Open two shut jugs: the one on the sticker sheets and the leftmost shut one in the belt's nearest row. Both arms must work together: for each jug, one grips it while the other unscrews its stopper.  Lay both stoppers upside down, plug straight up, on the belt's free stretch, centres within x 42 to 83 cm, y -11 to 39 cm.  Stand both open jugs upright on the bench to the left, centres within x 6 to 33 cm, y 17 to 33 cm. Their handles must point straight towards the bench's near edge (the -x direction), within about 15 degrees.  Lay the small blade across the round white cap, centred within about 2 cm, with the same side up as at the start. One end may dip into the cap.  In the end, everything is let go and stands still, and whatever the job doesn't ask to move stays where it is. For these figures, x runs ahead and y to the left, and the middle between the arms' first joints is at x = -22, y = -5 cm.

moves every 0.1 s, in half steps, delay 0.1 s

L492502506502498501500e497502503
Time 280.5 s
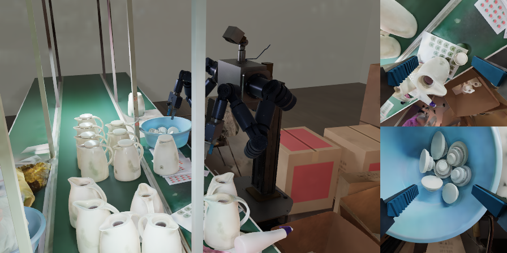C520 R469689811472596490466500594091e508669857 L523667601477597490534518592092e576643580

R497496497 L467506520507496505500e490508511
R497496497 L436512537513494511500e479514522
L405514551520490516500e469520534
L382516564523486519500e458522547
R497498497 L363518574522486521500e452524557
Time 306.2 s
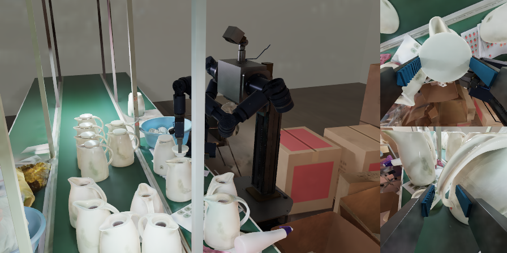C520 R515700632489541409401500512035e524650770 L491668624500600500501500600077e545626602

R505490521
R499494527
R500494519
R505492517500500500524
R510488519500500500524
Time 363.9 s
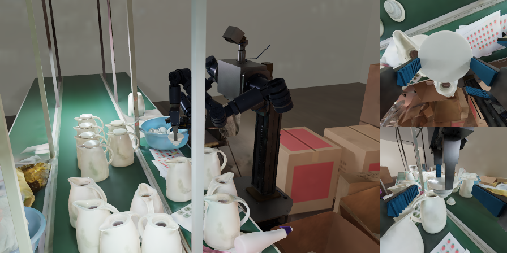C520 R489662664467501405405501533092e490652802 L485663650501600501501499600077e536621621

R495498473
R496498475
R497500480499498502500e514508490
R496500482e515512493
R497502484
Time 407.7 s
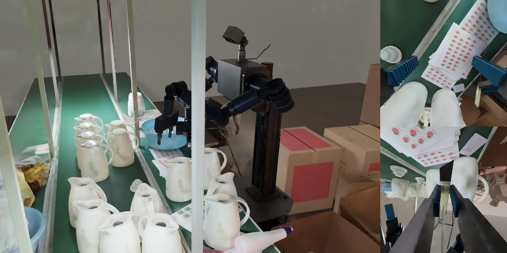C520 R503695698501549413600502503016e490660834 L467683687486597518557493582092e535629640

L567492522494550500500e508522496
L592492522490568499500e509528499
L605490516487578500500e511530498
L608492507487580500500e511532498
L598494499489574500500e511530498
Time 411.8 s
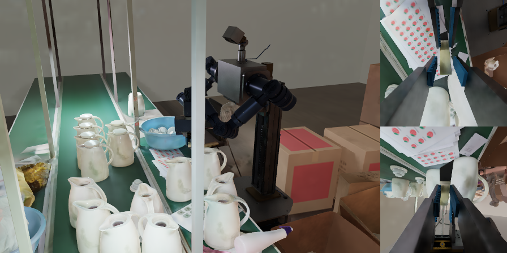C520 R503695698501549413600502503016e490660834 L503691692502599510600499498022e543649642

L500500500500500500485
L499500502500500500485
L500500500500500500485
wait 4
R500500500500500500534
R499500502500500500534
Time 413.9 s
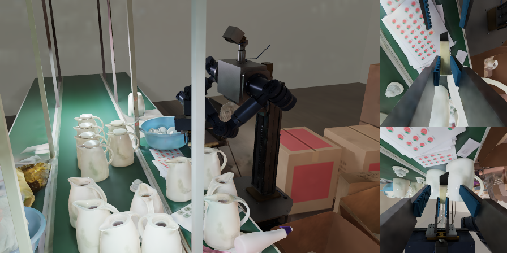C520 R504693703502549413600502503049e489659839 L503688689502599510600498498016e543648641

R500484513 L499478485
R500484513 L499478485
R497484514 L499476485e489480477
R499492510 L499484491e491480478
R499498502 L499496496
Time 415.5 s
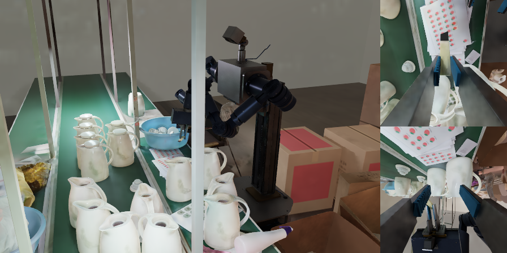C520 R503688707502550413600502503049e488656842 L492676681479597507594518529016e543647639

L451452465511448534490e514522514
L455446459516442533490e514522514
L462440451520440533490e514520515
L470438441522438533490e515520516
L479438433525438532490e515520516
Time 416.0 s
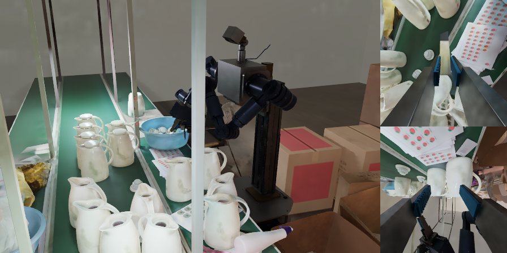C520 R503688707502550413600502503049e488656842 L479661670447585500555535576016e546653643

L489440428527438531490e515520516
L498448427530440530490e515520516
L507456428530444528490e516518514
L517462429527448525490e514516514
L522468433526454522490e512512513
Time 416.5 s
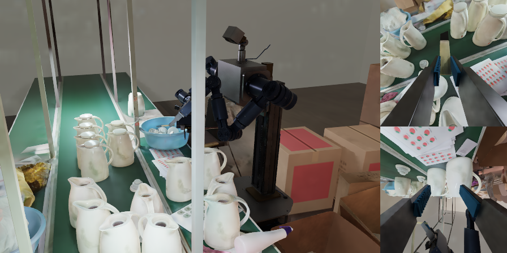C520 R503688707502550413600502503049e488656842 L478646650429569484495517598016e550657647

L521478442523460519490e511512510
L519484452518468515490e508508507
L517490466514478509490e506506506
L511496481509486505490e502502505
L505498493503494503490e502502501
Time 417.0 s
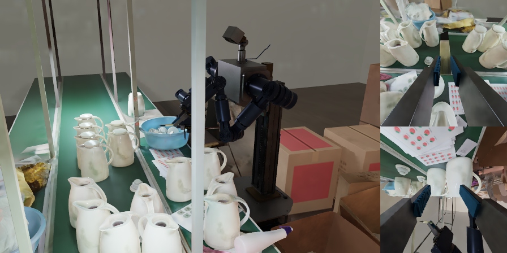C520 R503688707502550413600502503049e488656842 L483641638426562474465497593016e552660649

hold
hold
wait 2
L500506494e504504495
L502520477498492499490e514516484
L507540458498484499490e528532470
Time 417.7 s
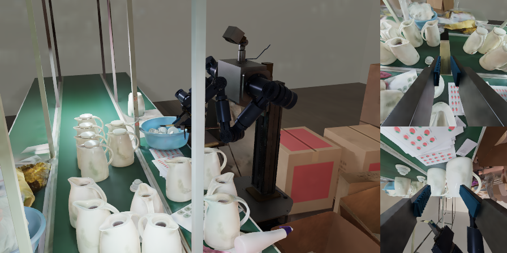C520 R503688707502550413600502503049e488656842 L483642636426562472462496592016e554662648

L511558438497480501490e548546454
L520572420495476502490e566556439
L532582411490474503490e585560428
L541588408486476504490e603558420
L549588411485480505490e619548415
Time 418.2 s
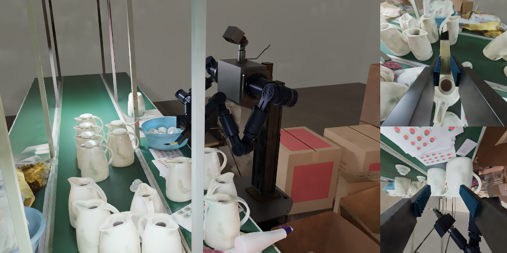C520 R503688707502550413600502503049e488656842 L489660616433558454442499582016e571674633

L557586418483486507490e632536411
L563586431483494507490e642518406
L565580449483502505490e639498407
L566578468484510503490e635478408
L566576487489516500490e625458411
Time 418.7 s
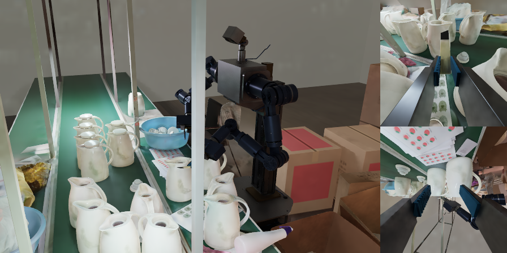C520 R503688707502550413600502503049e488656842 L504682598433545441436505577016e605679609

L569576510495524496490e611444416
L569574527500528494490e596432422
L571574540503530491490e574428429
L572570549508530490490e556426437
L570564553511528487490e538430446
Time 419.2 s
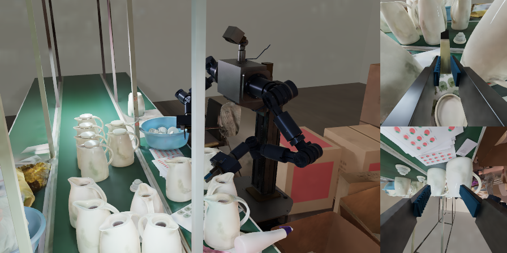C520 R503688707502550413600502503049e488656842 L522702603422547458455506589016e631663588

L569556550510526484490e524438456
L561546543509522486490e515448465
L545532533508514490490e507464475
L529518519505508493490e503480486
L511506506e502490494
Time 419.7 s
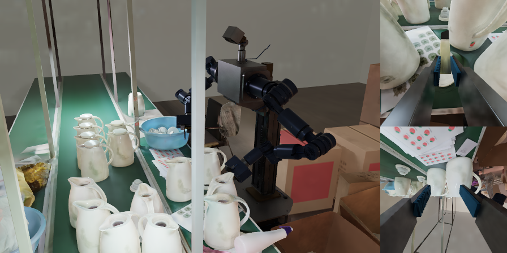C520 R503688707502550413600502503049e488656842 L537714615422558478473501596016e637650578

hold
hold
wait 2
L503512499501504498490
L507524498502506494490
L510526497501506492490e511488498
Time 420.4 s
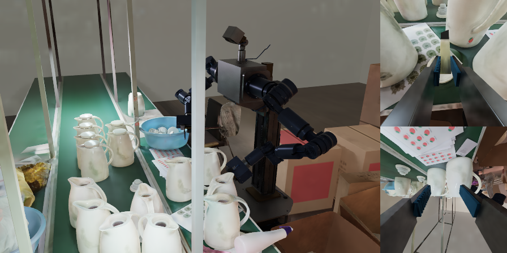C520 R503688707502550413600502503049e488656842 L538716615422560481476501597016e637648576

L508526496501508492490e517488500
L508526496503506492490
L510528497503506491490
L505520498502506494490
L503512499
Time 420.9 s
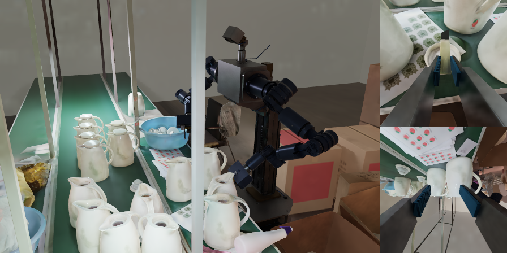C520 R503688707502550413600502503049e488656842 L541723615426566487482500598016e638644575

L501508498e514508509
L500510500e517512512
L502512501
L500506500500500500514
L500500500500500500511
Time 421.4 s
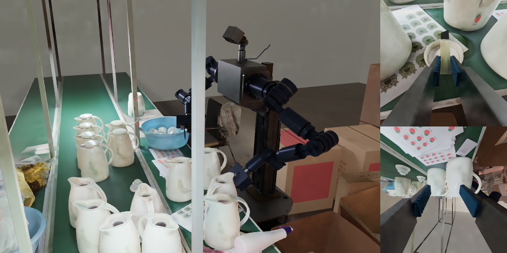C520 R503688707502550413600502503049e488656842 L541725614426566487483501599020e639645576

hold
hold
hold
hold
L500488500
L500476500
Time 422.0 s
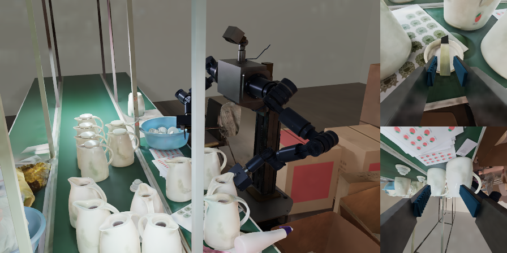C520 R503688707502550413600502503049e488656842 L541725614426566487483500599027e639644575

L500474500500500500528
L498472499500500500528
L498474499501500498511
L498474499
L496474499
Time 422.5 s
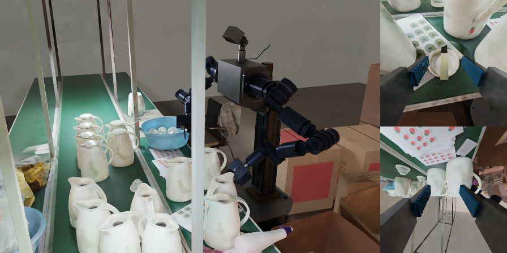C520 R503688707502550413600502503049e488656842 L540717614426566487483500599056e637641573

L498478499
L501488498
hold
Le505506504
Le505506504
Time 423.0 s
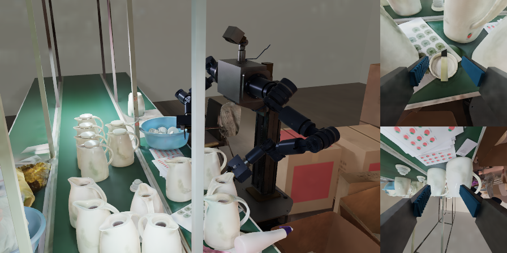C520 R503688707502550413600502503049e488656842 L540714614426567487483500599056e636638571

hold
hold
hold
hold
hold
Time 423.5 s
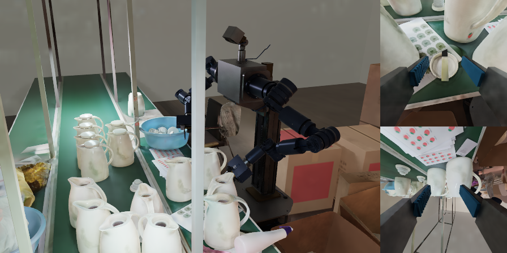C520 R503688707502550413600502503049e488656842 L540714614427567487483500599056e637638571

hold
hold
hold
hold
hold
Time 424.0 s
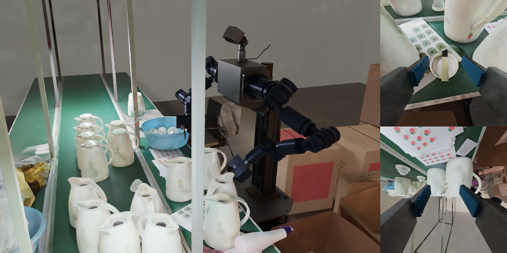C520 R503688707502550413600502503049e488656842 L540714614427567487483500599056e637638571

hold
hold
hold
hold
hold
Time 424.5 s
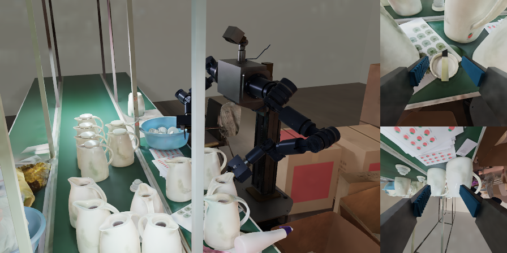C520 R503688707502550413600502503049e488656842 L540714614427567487483500599056e637638571

done
